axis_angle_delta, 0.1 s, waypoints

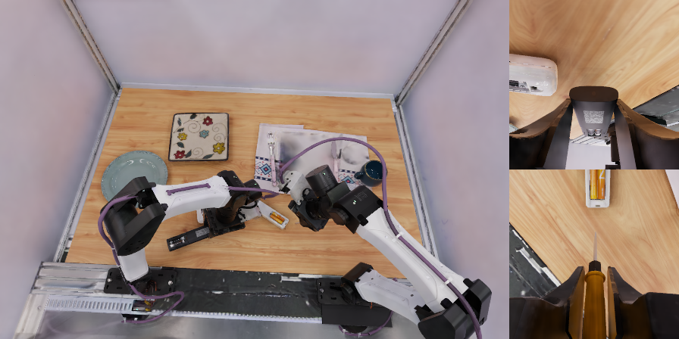R 166 -155 150, 24 40 -89, 84 -55 -2, 18. L 157 115 46, -7 18 -98, -91 -41 -1, 39. Camera -106 -17 937, 47 1 -88, 4 -100 1

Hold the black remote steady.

right position: 0.0 0.0 0.0; rotation: 0.99 0.11 0.11 0.2; gripper: 0.0
left position: 0.3 -0.9 0.9; rotation: 0.00 0.03 1.00 19.5; gripper: 2.4
